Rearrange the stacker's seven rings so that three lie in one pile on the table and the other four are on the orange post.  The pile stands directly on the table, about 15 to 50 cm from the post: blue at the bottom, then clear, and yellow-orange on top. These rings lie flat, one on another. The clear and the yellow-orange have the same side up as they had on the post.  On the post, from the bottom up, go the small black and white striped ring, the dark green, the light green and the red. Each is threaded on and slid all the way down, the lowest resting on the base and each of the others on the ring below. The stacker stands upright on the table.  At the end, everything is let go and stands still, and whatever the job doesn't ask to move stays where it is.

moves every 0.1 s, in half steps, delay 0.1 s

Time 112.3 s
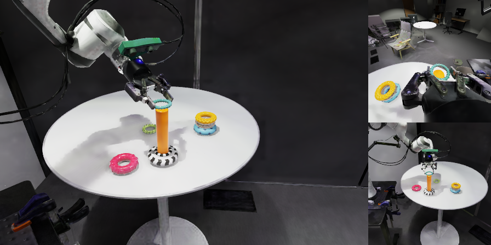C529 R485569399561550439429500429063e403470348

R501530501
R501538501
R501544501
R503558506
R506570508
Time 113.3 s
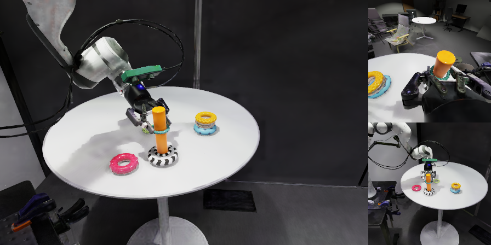C529 R483590399559552438429497430063e408477355

R517600514500500492490
R517570514500500492490
R517546514500498492490
R517522514501498490490
R516510512501498490490
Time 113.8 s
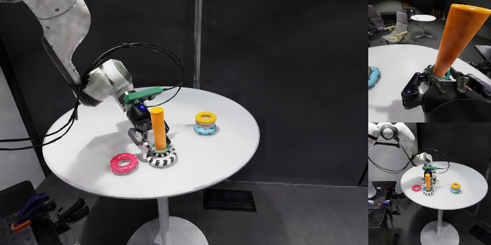C529 R482608398558552438428497430063e412487362

R516502512501498490490
R516500509498498490490
R516500509498498490490
R514500508498498490490
R512502508498498493521
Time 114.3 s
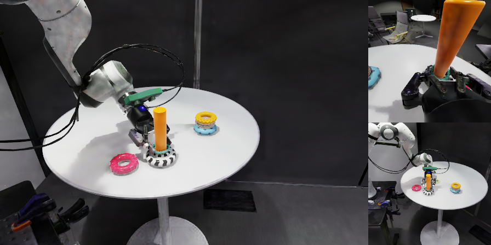C529 R482609399559552438428498430063e412487363

R507500504498498493521
R504498504498498496521
R504496504498498496516
R503498503498500496507
hold
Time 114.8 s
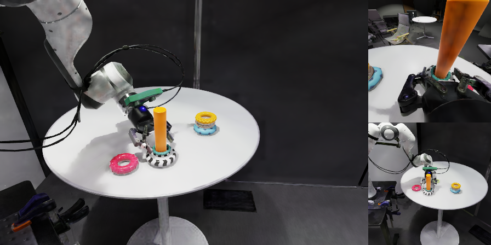C529 R484609400560551439429499429084e412488364

hold
hold
R500496497
R500496497
hold
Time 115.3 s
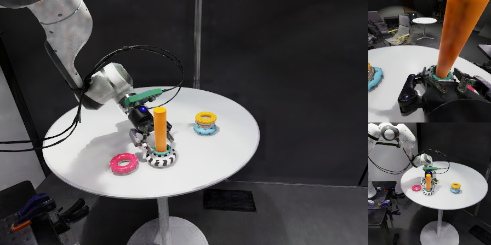C529 R484609400561550438429500430084e412489364

hold
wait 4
R481484518
R464470535
R440464581500490503500
R419466619500482503500
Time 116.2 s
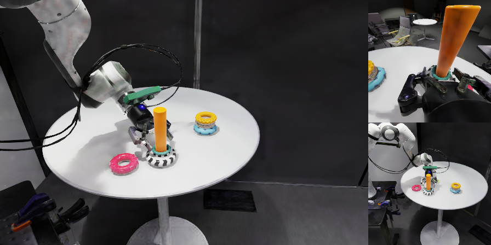C529 R482607403562549439430501429084e410489365

R413476646500478506500
R418488658497478506500
R431506665497480506500
R443522666495480506500
R461534647495482506500
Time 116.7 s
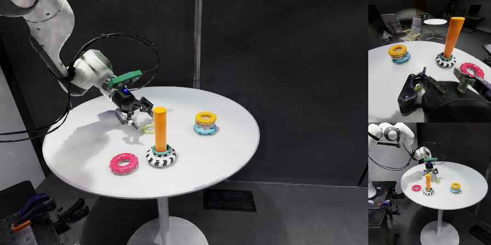C529 R467601430571549450442503419084e402494371

R475540630496482504500
R493542592496488504500
R506540561496492504500
R512528534496496504500
R513516521
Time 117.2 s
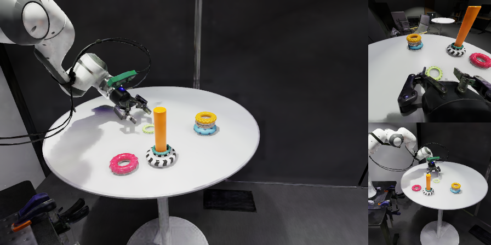C529 R461608449575550456449502414084e399507379

R510506512
R507500510
R507498507
R507500507
R506502505
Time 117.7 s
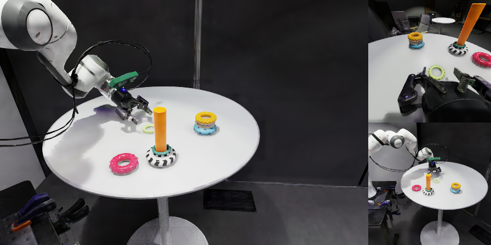C529 R462609450575550456449501414084e399510380

R504504501
R503504500
hold
hold
hold
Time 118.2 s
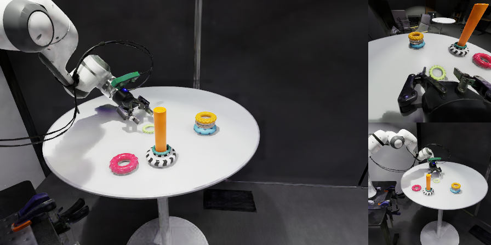C529 R463609451575550456450499414084e400511380

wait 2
R505516494
R515532490
R521544487
R525552488
R524548492
R520540497
R514528502506498497500
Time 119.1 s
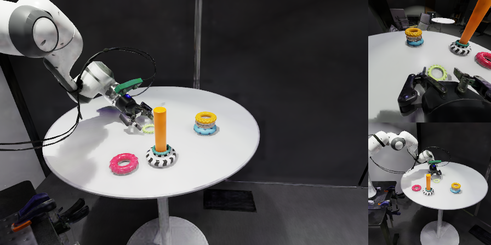C529 R465615448574549455449497414084e401513381

R510520507507498498500
R506512508507500498500
R506508508507500498500
R504506507507500498500
R506508505507500498500
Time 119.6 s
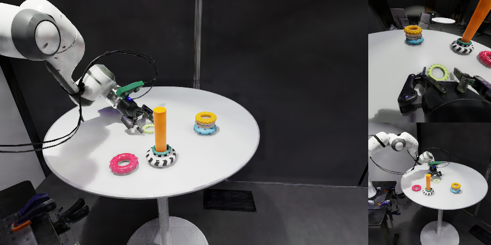C529 R467618447574549455450497414084e402515381

R504508504506500497500
R504506504
R501504501504500498460
R500502503501498499460
R499500501501498499460
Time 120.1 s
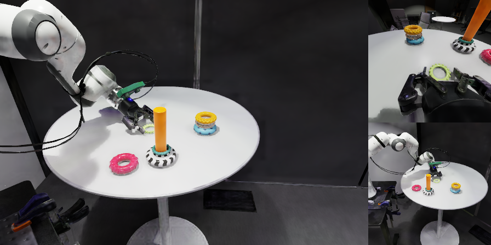C529 R467619448574550456449499414078e402515381

R497498500500498500460
R497498497500500500460
R497498497500500500460
R498498496500500500460
R500498497
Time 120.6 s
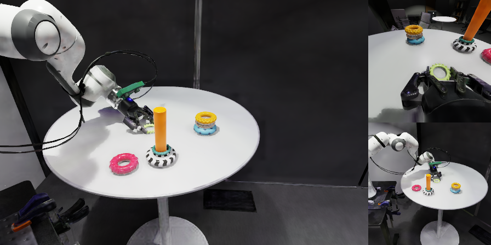C529 R467619448575550456450500414066e402515381

R500498497
R500498497
R500498497
R500498497
R500498497
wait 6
R500470497500502500490
R501442496500504500490
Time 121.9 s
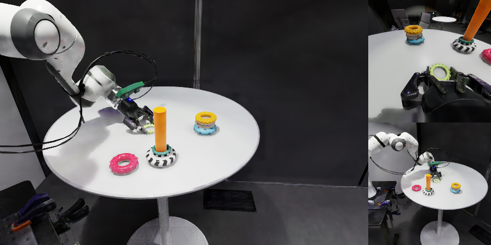C529 R467619448575550456450500414066e402514381

R505394483500508500490
R507356466499514501490
R511336439497518503490
R514332417496518504490
R519344395495518506490
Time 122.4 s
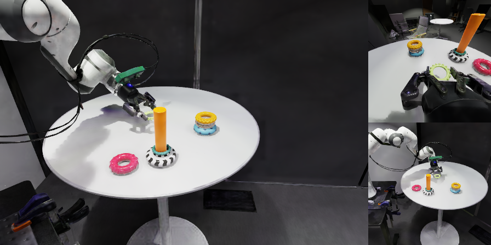C529 R470599446574549454446503416066e402503376

R521356380493518507490
R524374363493518507490
R528386353493518507490
R530406342495520506490
R531420335495520506490
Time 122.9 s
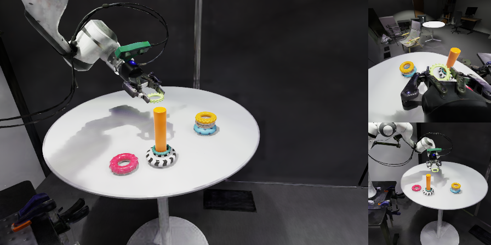C529 R478574426568549446437503423066e402483362

R526452349496518507490
R521478369497514509490
R511502409499506507490
R504514440500502506490
R496512472
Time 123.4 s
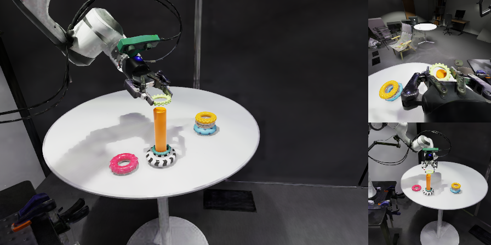C529 R484567401562548438429501429066e402471349

R496504493
R497498506
R500494508
R502492510
R502492510
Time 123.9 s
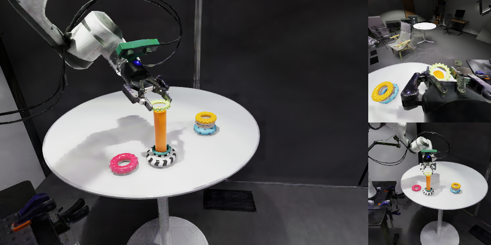C529 R484569397562549438429500429066e402470347

R500494508
R500496508
R499498507
R500500506
R500500506
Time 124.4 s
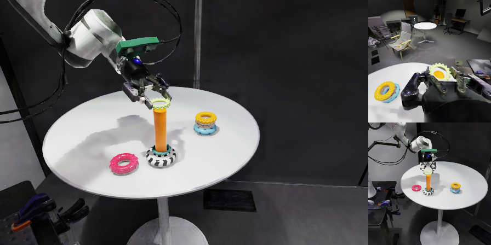C529 R484568398562549439429501429066e402469347

hold
hold
hold
hold
R500504500
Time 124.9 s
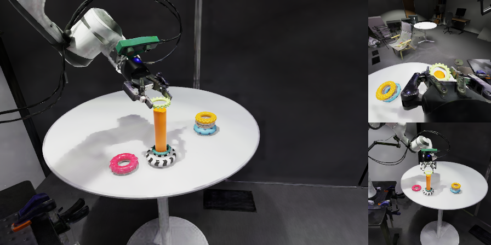C529 R484567399562550439430501429066e402469347

hold
hold
hold
hold
hold
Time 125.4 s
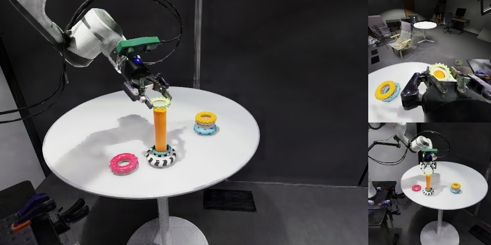C529 R484568399562550439430500429066e402470347

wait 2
R500498497
R500498497
R498504496
R498510496
R497516497
R497520497
R499524499
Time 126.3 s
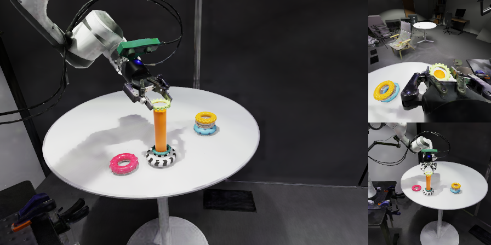C529 R484569398561550438429499429066e402470348

R499528499
R499536501
R499546501
R502566507
R505586513506500497490
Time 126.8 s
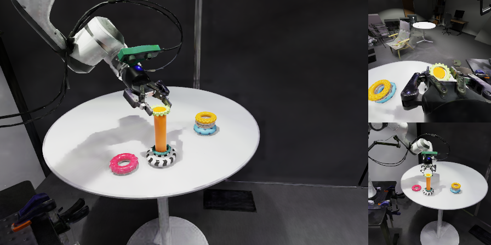C529 R483574397560549437429497430066e404472350

R508618515506498497490
R511644518506498497490
R510644515506498497490
R510632512504498496490
R512596511505496494490
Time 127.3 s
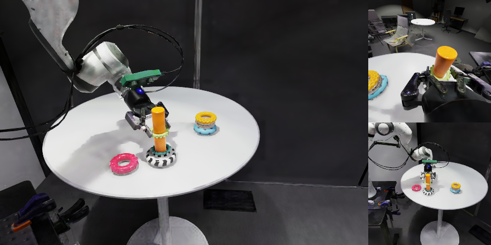C529 R482595398559550436428496431066e408480358

R512564511505496494490
R513532512507496493490
R512514511507494493490
R513504509505494494490
R512502508505494494490
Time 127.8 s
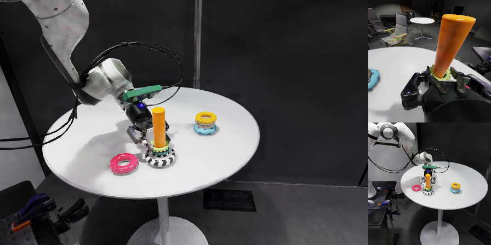C529 R482606398558550436427496431066e411487363

R510502507505494494490
R509502505505494494490
R506502503504496496518
R503502497503496497518
R500502497503496497518
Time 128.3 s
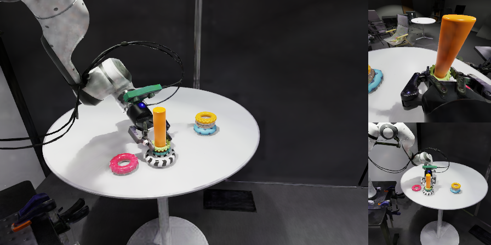C529 R483606399560550437428498430066e411487363

R500502497501496499518
R500502497501498499511
R498500496
R498498496
R499496499
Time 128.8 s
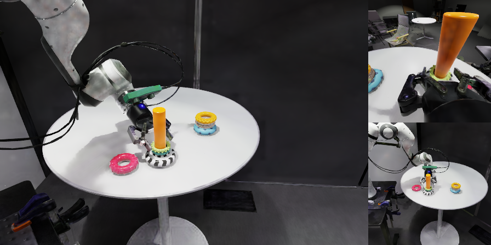C529 R483606399560550438429499430084e411487363

R499496499
R499494499
R499494499
R499494499
R499496499
hold
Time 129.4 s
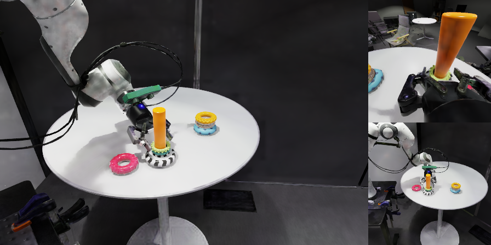C529 R483606399561550438429500430084e411486363

hold
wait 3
R484486518
R467470535
R453468541518518489500
R442470539535538480500
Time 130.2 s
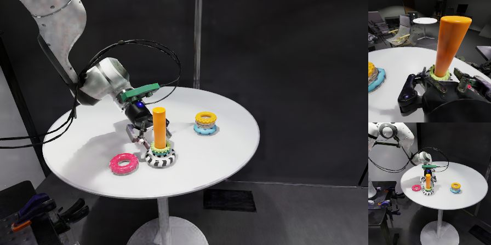C529 R481605401562551440429502429084e409485362

R432478526547554473500
R424486517553562470500
R414494507554566468460
R405498502557566468460
R397504496558566470460
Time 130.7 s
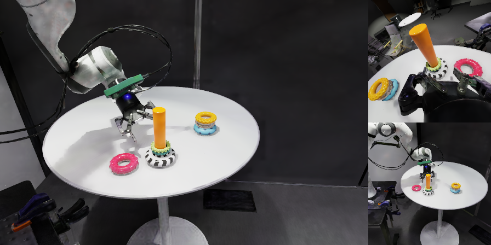C529 R471602406554559440416531455083e406482361

R392508489560564468467
R392510484561564470476
R396512479561564470485
R404514476561566470494
R413516473563566468500
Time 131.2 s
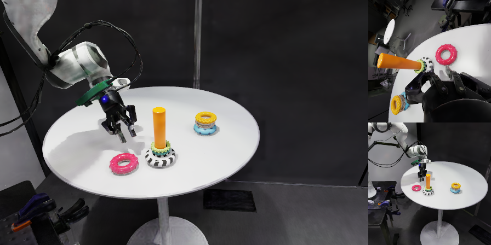C529 R453604407545571446418557507039e400476356

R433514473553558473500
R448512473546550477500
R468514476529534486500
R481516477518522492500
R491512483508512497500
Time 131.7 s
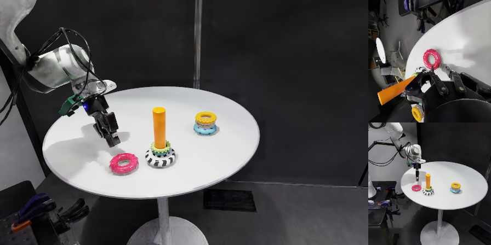C529 R441608403542580457439560552040e396469349

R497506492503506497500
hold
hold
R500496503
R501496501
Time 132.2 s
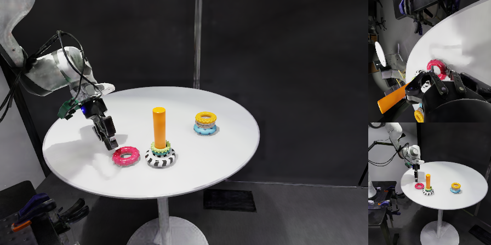C529 R440610401541581458443559557040e396469348

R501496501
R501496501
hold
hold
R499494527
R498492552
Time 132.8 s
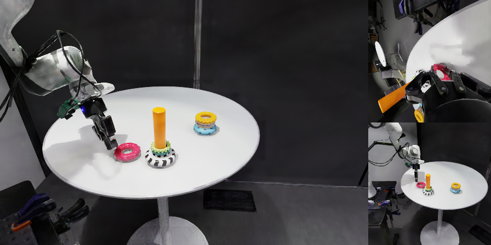C529 R440609402542581459443559557040e396469349

R496492578
R492500594
R491516580496502504500
R492528561493504507500
R494532536493504507500
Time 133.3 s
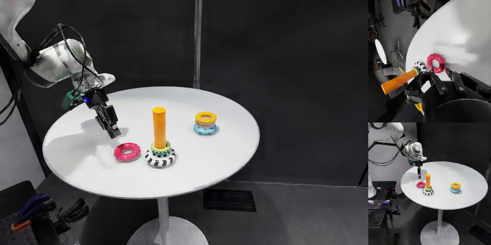C529 R440606414545581461444559558040e395471352

R496528519493502507500
R493522510493502507500
R493516504493502507500
R493514504493502507500
R492514503493502507500
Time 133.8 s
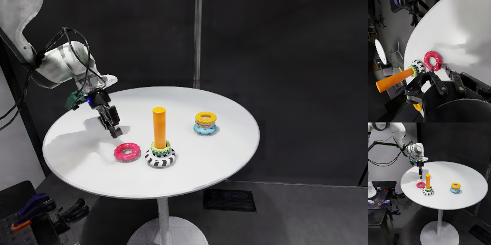C529 R440608417544581461444559558040e396474355

R493514504495502506500
R494512503
R499508501
hold
hold
